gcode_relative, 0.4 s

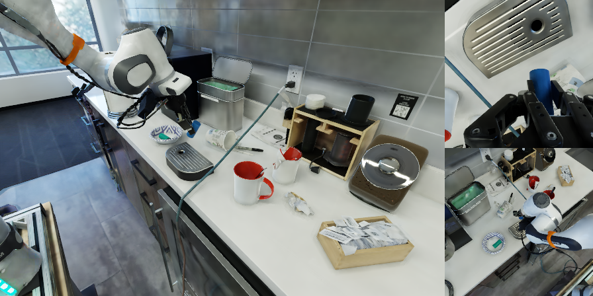R 592 28 149, 39 -5 -92, 47 87 15, 28. Camera 241 -588 511, 53 66 -54, 78 -62 1

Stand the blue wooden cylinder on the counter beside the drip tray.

G91 G1 X28.7 Y-22.2 Z-26.8 A-5.6 B-6.9 C3.9 S0.0
